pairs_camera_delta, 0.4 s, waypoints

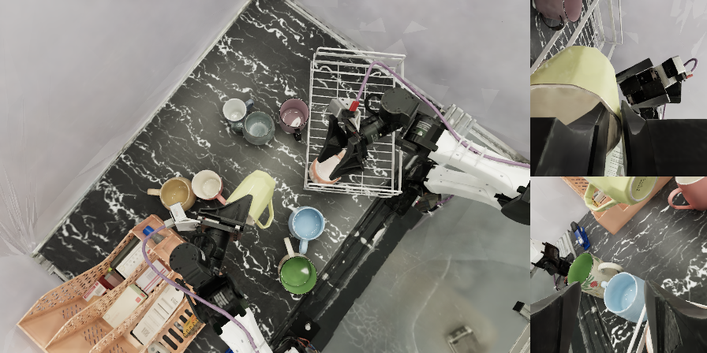R 146 -28 816, -88 47 7, -31 -67 68, 59. L -45 51 762, 24 -87 43, 10 -42 -90, 7. Camera 1057, 0 -13 -99

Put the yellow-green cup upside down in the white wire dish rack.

R: position x=-23 y=-10 z=-36 rotation rx=-19.2 ry=-6.7 rz=+8.8 grip=+1 | L: position x=+1 y=-21 z=-82 rotation rx=+17.2 ry=+7.7 rz=+2.3 grip=-7
